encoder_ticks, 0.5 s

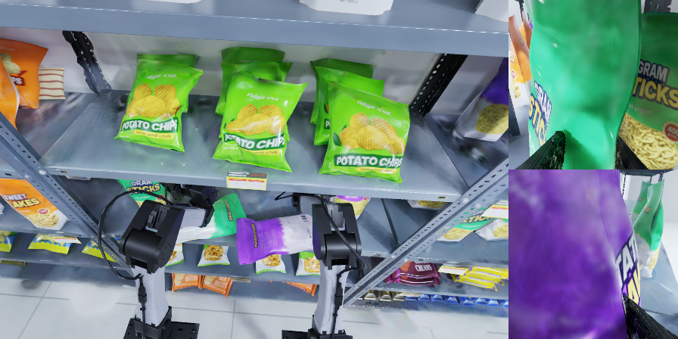R joints 6 124 77 43 81 3, 492 -344 194, 26 -97 -1, -97 -26 3, 46. L joints -13 113 57 65 -85 9, 428 303 203, 33 94 0, 94 -33 -2, 30. Camera -79 -20 865, 66 2 -75, 6 -100 3
2121,3458,2919,2539,2967,2077,46,1898,3335,2692,2786,1086,2150,30

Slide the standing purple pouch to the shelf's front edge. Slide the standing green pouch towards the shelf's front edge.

2111,3324,2773,2559,2964,2073,0,1937,3218,2608,2705,1142,2103,0
